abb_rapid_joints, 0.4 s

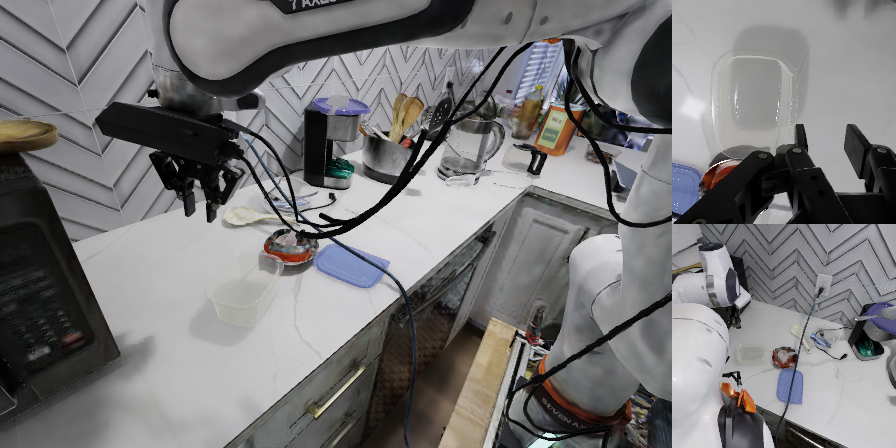R joints 25 9 0 -94 -1 111 90, 588 273 223, 10 5 -99, 90 42 11, 34. Camera 163 511 504, 47 -69 -55, -80 -60 7
MoveAbsJ [24.8,8.5,0.1,-94.2,-0.8,110.6,89.7], vmax, fine, tool0;
g_MoveTo 33.9;

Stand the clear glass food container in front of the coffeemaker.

MoveAbsJ [23.7,15.1,-0.5,-91.3,-0.1,106.7,89.1], vmax, fine, tool0;
g_MoveTo 33.2;
